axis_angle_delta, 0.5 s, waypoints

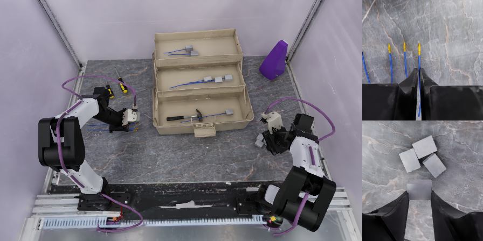R 232 -361 61, 49 22 -84, 52 -85 8, 32. L 301 249 56, 8 -58 -81, -100 -4 -7, 1. Camera -166 -18 943, 50 3 -86, 2 -100 -2

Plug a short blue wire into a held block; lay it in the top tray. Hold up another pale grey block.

right position: -0.1 -0.3 0.2; rotation: 0.56 0.66 0.50 1.0; gripper: 0.0
left position: 0.2 0.0 0.3; rotation: 0.39 -0.91 -0.17 0.7; gripper: 0.0
